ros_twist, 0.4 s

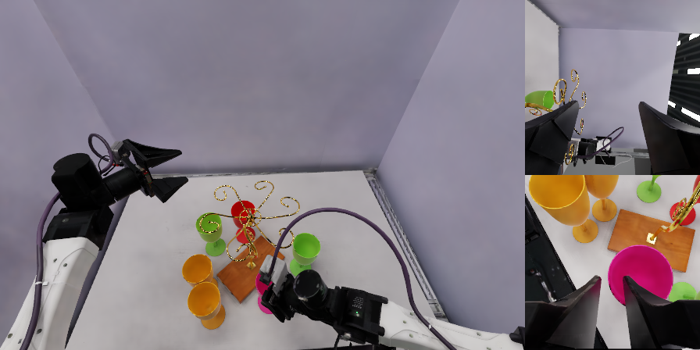R 152 -16 170, 42 74 -52, 87 -50 -2, 29. L 362 186 440, 70 -71 -6, 4 -4 100, 79. Camera -51 6 831, 69 -3 -72, -5 -100 0

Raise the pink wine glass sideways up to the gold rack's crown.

right_twist: {linear: {x: 0.003, y: 0.002, z: -0.001}, angular: {x: 0.00, y: 0.00, z: 0.00}}
right_gripper: {position: 0.028}
left_twist: {linear: {x: 0.002, y: 0.004, z: 0.001}, angular: {x: -0.01, y: 0.01, z: 0.01}}
left_gripper: {position: 0.079}
